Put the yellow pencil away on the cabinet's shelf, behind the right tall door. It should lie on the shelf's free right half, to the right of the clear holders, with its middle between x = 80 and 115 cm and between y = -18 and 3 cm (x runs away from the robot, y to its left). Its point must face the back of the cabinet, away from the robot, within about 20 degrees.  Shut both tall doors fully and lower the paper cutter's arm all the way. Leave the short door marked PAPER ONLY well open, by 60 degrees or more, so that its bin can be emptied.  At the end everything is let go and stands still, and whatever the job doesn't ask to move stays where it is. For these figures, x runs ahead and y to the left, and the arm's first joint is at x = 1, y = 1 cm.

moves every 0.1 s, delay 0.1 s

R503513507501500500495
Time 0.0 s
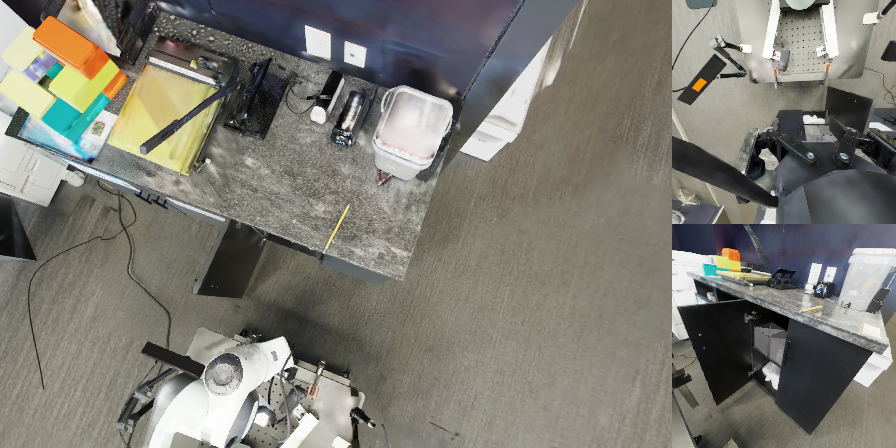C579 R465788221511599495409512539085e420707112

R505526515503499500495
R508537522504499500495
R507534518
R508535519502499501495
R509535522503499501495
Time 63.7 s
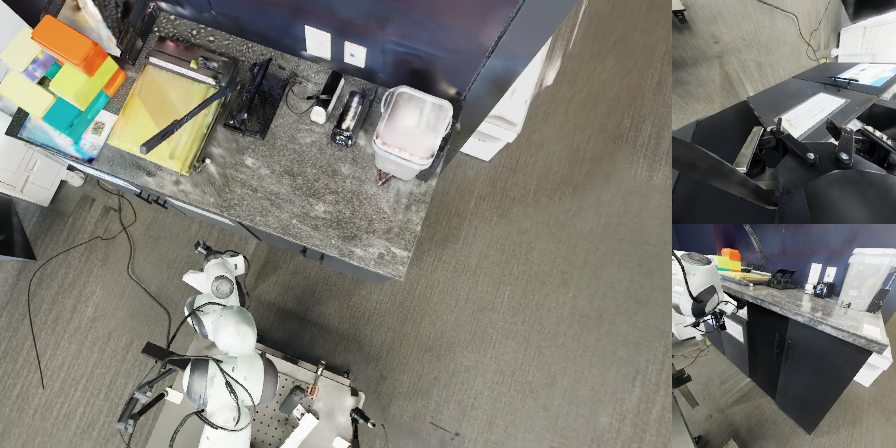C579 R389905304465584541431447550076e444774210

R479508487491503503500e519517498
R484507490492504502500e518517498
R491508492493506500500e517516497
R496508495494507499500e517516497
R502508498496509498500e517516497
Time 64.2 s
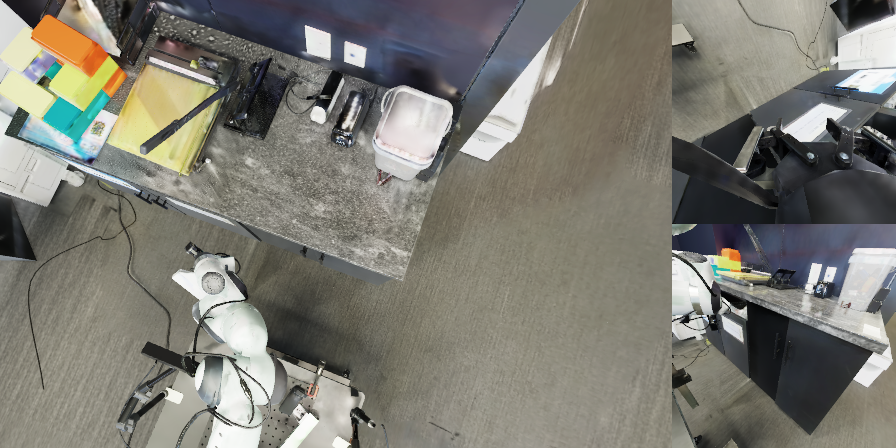C579 R381906300463587534435450557076e449779210

R508509502498510497500e517517496
R513508505500511496500e517516496
R517508509501512495500e517516496
R520506512503513495500e516515495
R522505515504513496500e515515495
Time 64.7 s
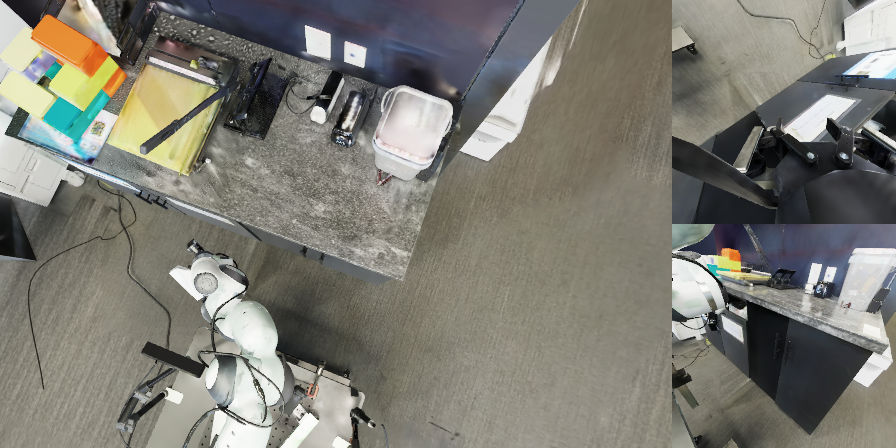C579 R383908303472589537440454565076e453783209

R524503517505514496500e514514496
R525502519506513497500e513513496
R525501519507513497500e512512496
R524500519508512498500e511511496
R522499517507512498500e510510496
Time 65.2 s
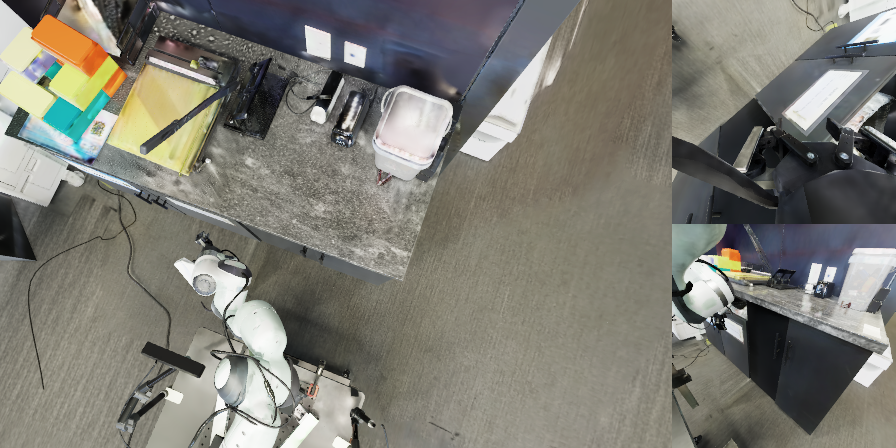C579 R393907312484586548450451571076e457787208

R519499515507510498500e509509496
R516499512506508499500e508508496
R512499509505507499500e507507497
R508500505504505499500e506506497
R504501501503503500500e506505498
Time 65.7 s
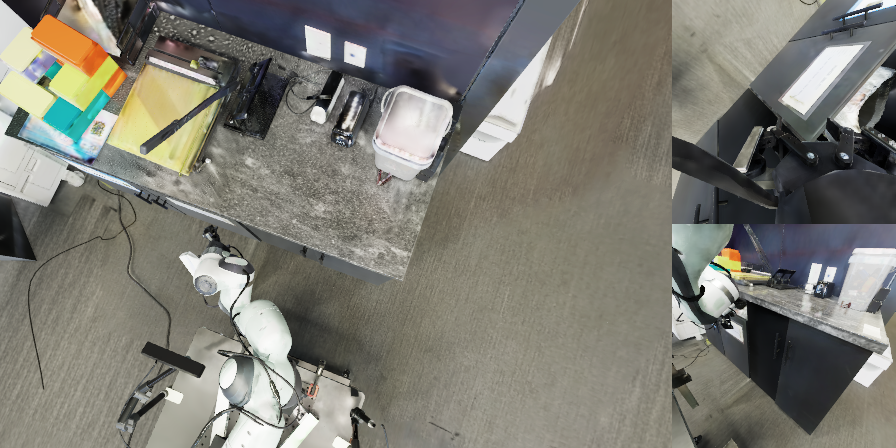C579 R399906317490583554456447573076e458789207

R501502499
R501502498
R501502497
R500502497
R501502497
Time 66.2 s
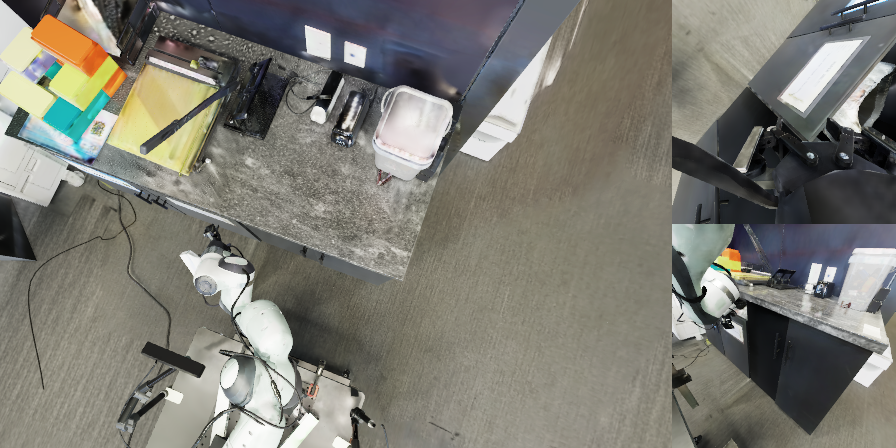C579 R399906318490583556457446573076e459789207

R500501497
R500500497
R500500497
R500499497
R500499497
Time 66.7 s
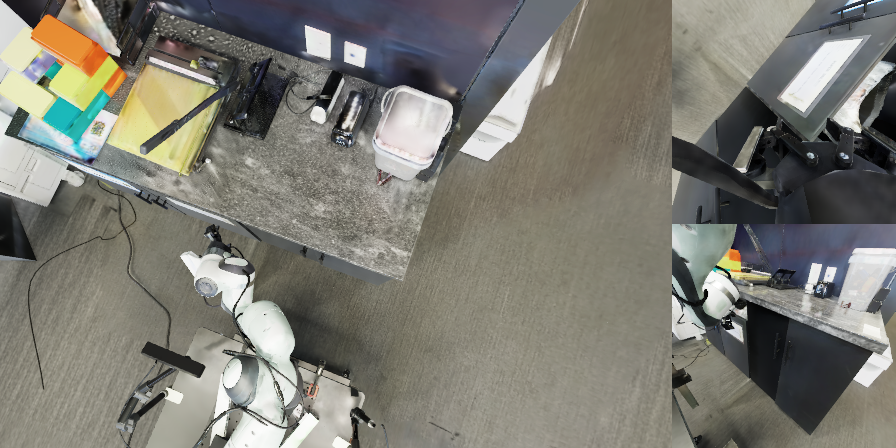C579 R399907317491582557458445572076e460791207

R500499498
R500499498
R501498499
R501498500
R501498500
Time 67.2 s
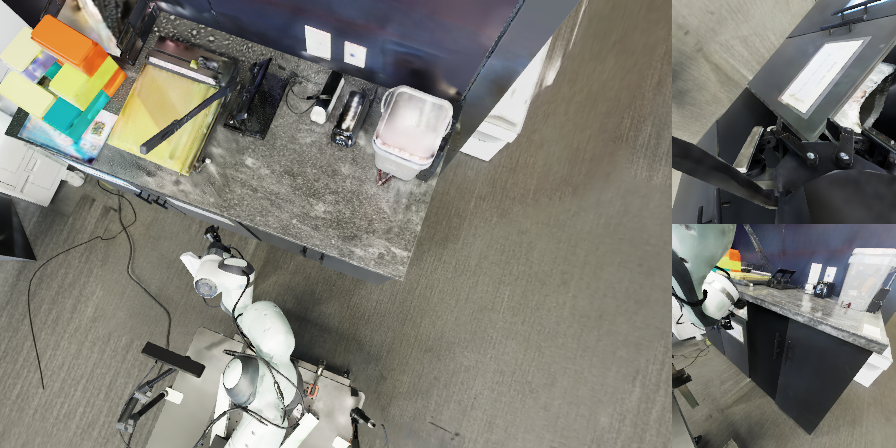C579 R399907317490582556458445572076e460790207

R501498500
R501498500
R501498500
R501498500
R501498500
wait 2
R502500509501504501500
R502502518502509503500
R502503527504512505500
R500505535505514506500
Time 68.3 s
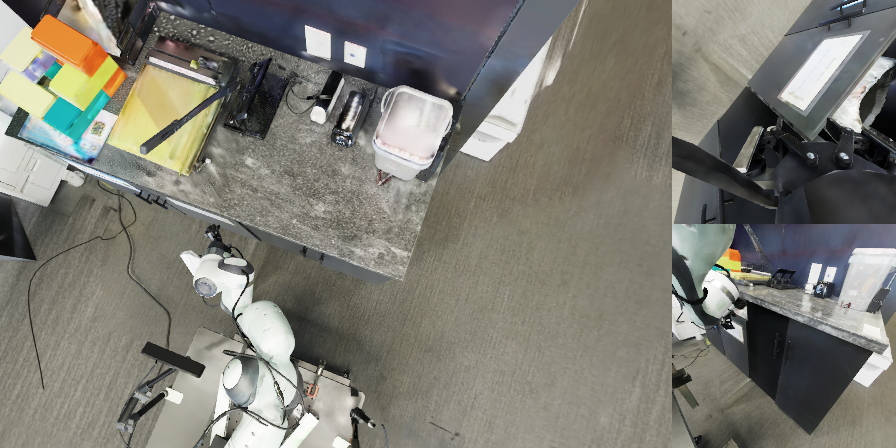C579 R400906318492582557461445574076e460790207

R498509539506514507500
R496514540505515507500
R496519539504514507500
R497521537504514507500
R498526530500511506500
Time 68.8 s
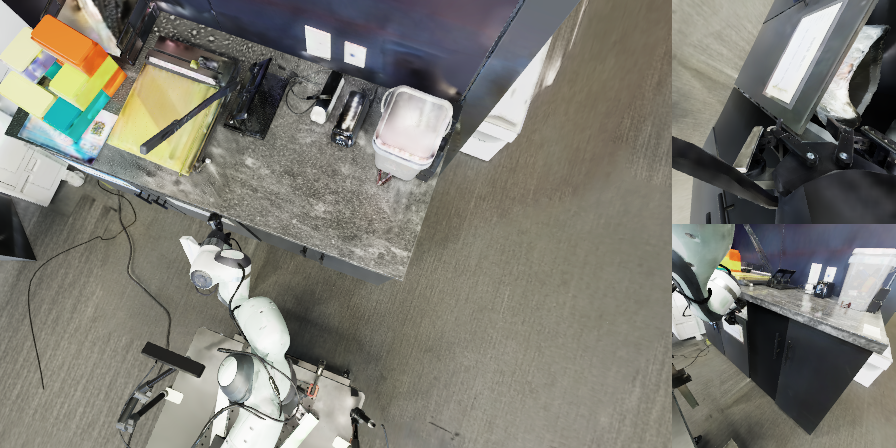C579 R401903331498577563479438575076e454796208

R499529523497508505500
R499532516493506504500
R499534512490503503500
R499530506492502502488
R499527502495501502488e476520500
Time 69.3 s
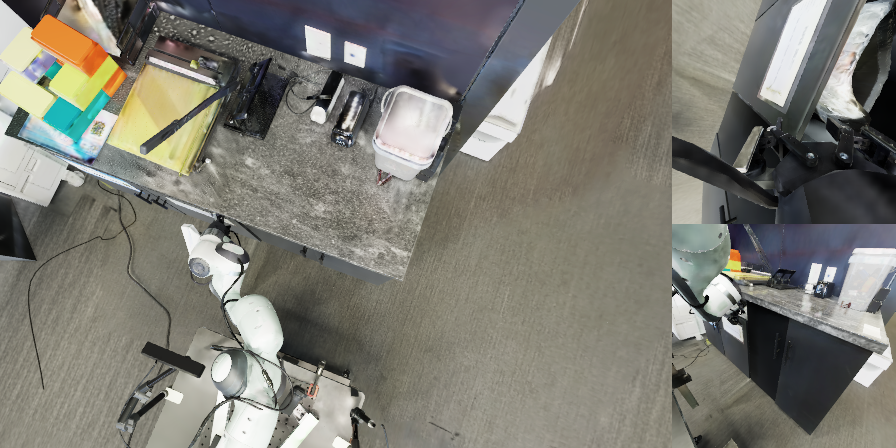C579 R401908337500581559486441580076e448804209

R499525497497500502489e480512501
R499520497498498501500
R499511500499497499500
R498508499499497499500
R497507498498496499500
